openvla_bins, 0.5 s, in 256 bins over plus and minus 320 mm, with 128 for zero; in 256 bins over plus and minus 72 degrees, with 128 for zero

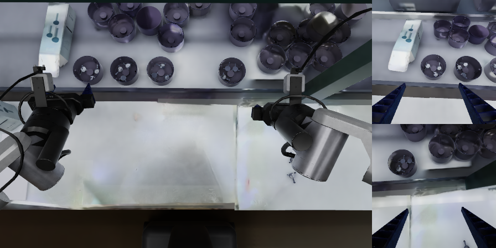R 253 -49 743, 2 -36 93, 100 4 0, 98. L -326 -107 745, -4 -68 73, 100 -5 1, 97. Camera 859, 0 -16 -99

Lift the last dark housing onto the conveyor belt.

done
